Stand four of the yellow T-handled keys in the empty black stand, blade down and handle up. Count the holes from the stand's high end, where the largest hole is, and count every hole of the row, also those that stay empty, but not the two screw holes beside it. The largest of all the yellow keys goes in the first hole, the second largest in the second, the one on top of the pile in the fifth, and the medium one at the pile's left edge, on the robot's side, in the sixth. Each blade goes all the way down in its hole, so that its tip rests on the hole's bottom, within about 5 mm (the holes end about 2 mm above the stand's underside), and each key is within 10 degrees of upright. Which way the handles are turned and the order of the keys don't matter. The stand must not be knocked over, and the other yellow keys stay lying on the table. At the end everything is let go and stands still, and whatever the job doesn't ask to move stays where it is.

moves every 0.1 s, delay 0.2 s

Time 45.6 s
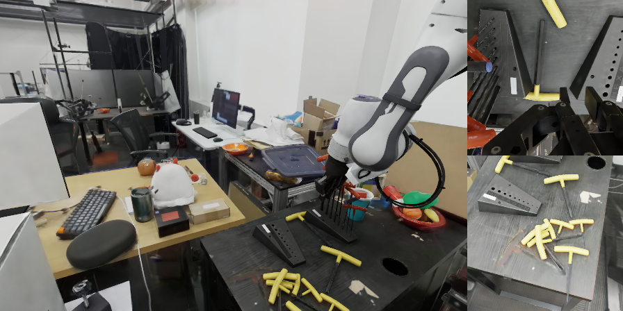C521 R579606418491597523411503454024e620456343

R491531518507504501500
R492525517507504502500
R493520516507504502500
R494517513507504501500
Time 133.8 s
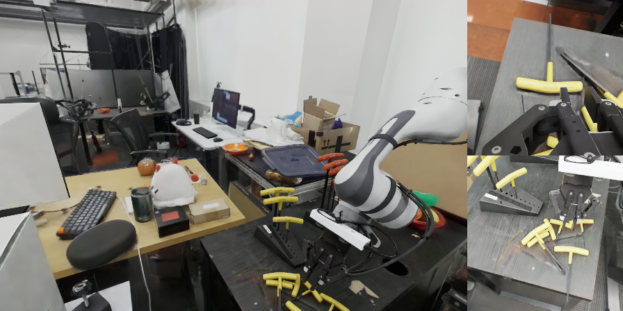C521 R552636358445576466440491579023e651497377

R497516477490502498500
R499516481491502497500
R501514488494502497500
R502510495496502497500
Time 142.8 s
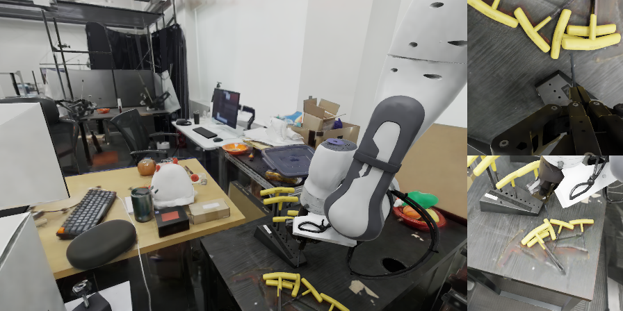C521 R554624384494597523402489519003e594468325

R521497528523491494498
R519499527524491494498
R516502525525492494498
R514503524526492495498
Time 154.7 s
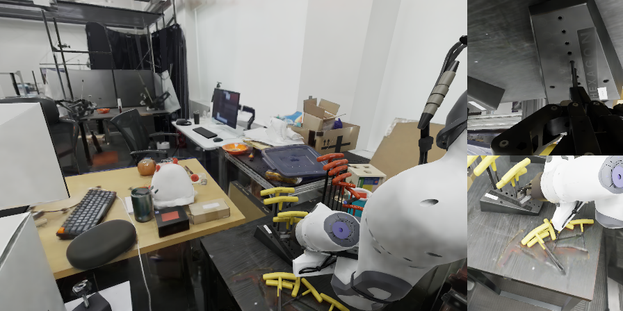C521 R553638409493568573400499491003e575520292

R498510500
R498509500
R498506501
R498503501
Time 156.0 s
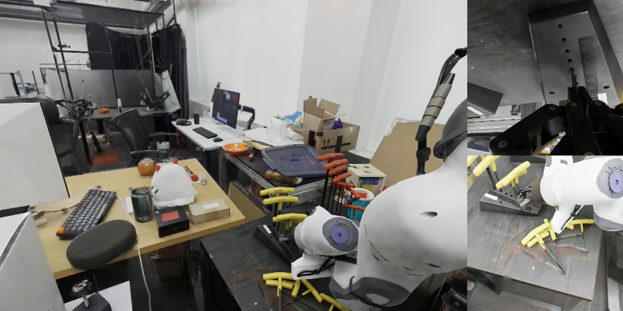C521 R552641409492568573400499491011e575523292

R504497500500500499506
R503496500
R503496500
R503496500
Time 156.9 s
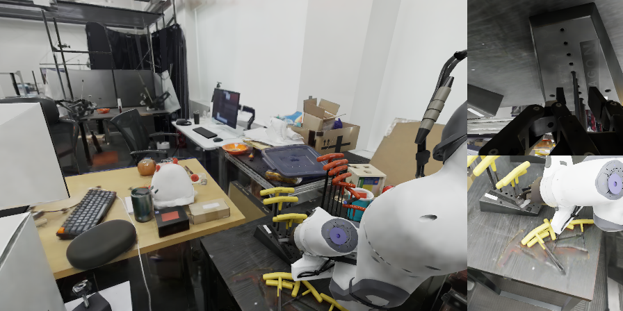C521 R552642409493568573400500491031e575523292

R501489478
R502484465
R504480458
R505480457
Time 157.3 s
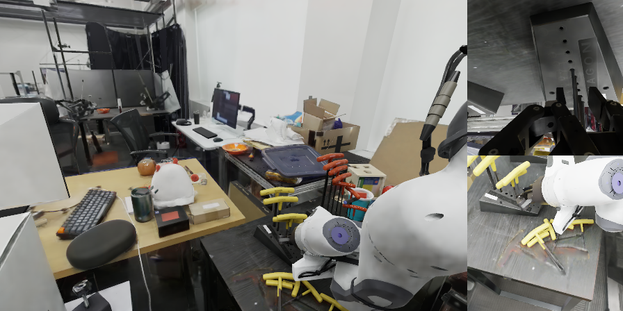C521 R552640407493568573400500490031e576521289

R506485467
R508479464
R509471459
R508476467498502501500
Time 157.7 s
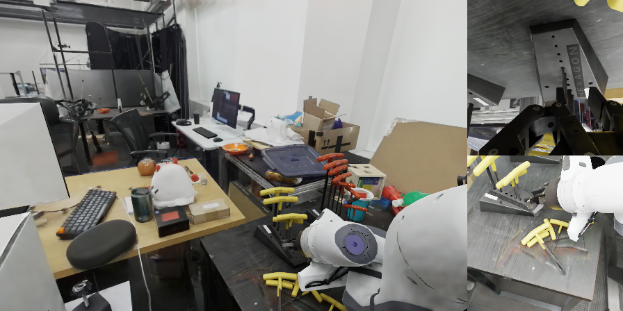C521 R552634396492567574401501488031e577516278

R505483476498502501500
R504492489
R503497499
R501500503
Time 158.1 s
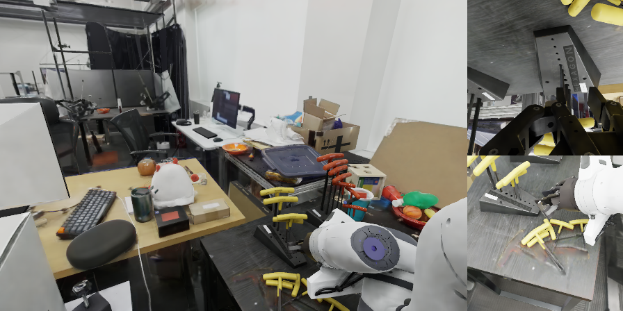C521 R554627387492567573401500489031e579509270

R499501503
R498501502
R497501501
R496501501
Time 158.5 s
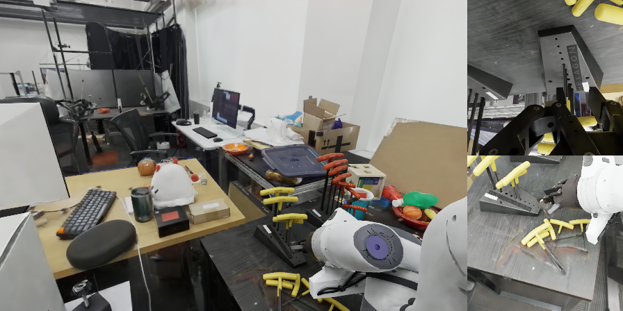C521 R555627387493568573401501489031e579508270

R496501500
R497502499
R499502499
hold
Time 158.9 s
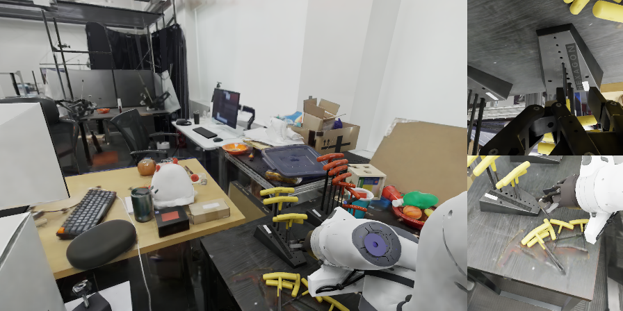C521 R555626387493568573400500490031e579508271

hold
hold
hold
hold
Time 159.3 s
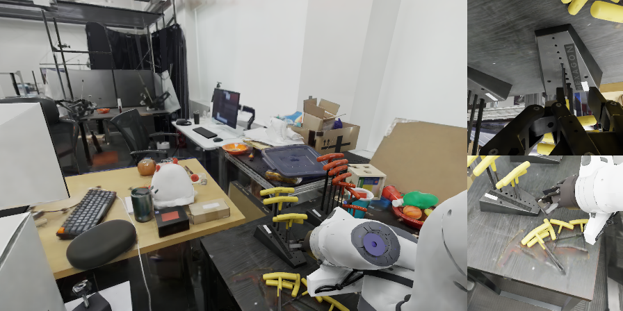C521 R554626387493568573400499491031e579508271

hold
hold
hold
hold
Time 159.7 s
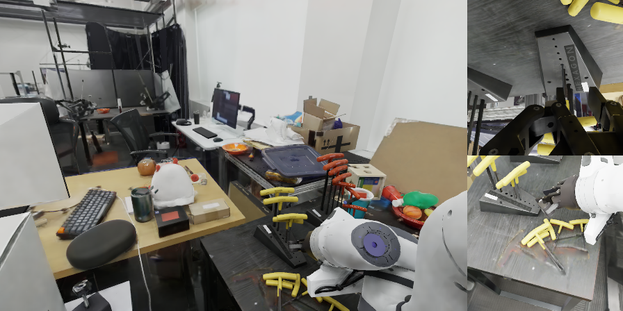C521 R554627387493568573400499491031e579508271

hold
hold
hold
hold
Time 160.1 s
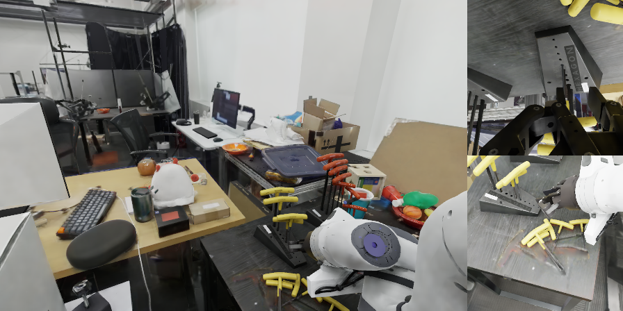C521 R554627387493568573400499491031e579508271

done
